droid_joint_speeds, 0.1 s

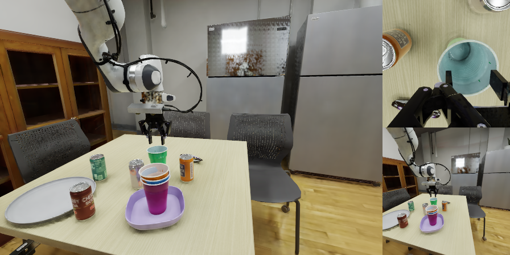R joints 0 42 0 -92 -1 134 -1, 700 4 152, 1 0 -100, 0 100 0, 52. Camera 1 -323 420, 94 23 -26, 23 -97 -3

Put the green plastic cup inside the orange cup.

[0.00, 0.00, 0.00, 0.01, 0.00, -0.01, 0.00, 0.40]
